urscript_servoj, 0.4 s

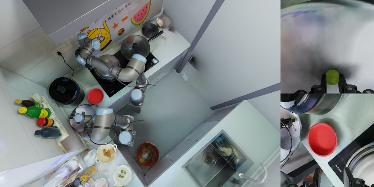R joints -103 -98 -81 -103 117 -23, 483 -332 349, -6 47 -88, 11 -87 -47, 40. L joints -82 -108 -129 -15 86 15, 538 133 25, 33 -5 -94, -14 -99 0, 21. Camera -124 130 1582, 6 -26 -96, -97 -24 0
servoj([-1.7940, -1.7026, -1.4206, -1.8017, 2.0357, -0.4055]) # right
rq_move(140) # right
servoj([-1.4262, -1.8875, -2.2574, -0.2541, 1.4968, 0.2683]) # left
rq_move(193) # left

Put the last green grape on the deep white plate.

rq_move(138) # right
servoj([-1.3501, -1.6673, -2.3231, -0.4022, 1.4380, 0.3307]) # left
rq_move(192) # left
